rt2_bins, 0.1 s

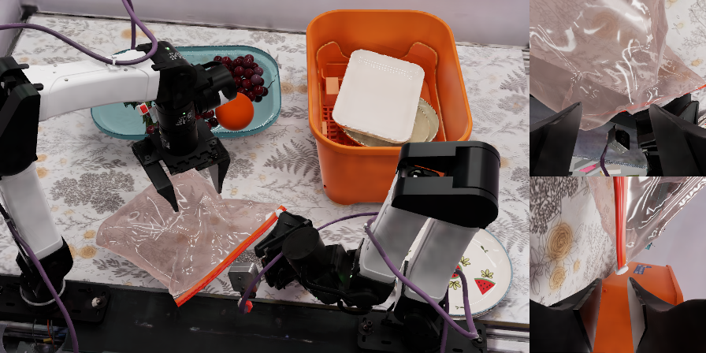R 160 -67 66, 70 61 -36, 24 27 93, 29. L 157 80 132, 6 0 -100, 59 -81 3, 70. Camera -694 -139 1145, 66 8 -74, 12 -99 0

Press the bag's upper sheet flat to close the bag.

0 130 129 127 132 127 128 168 128 128 128 128 128 128 51
